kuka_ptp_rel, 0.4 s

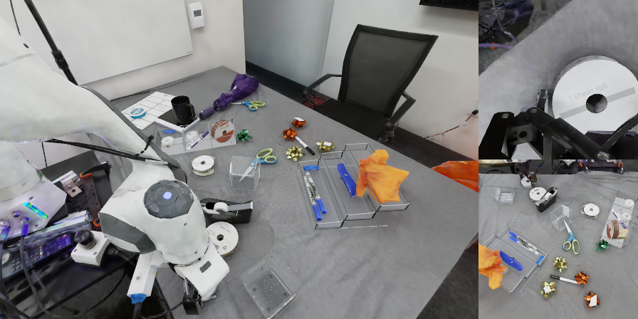R joints -65 36 6 -123 -9 157 -16, 287 -469 8, -2 2 -100, 61 79 1, 88. Camera 263 -724 617, 40 62 -67, 81 -58 -6

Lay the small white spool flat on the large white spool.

PTP_REL {A1 0.19, A2 -0.14, A3 -0.14, A4 -0.01, A5 0.20, A6 -0.02, A7 0.00}
GRIP(37.5)
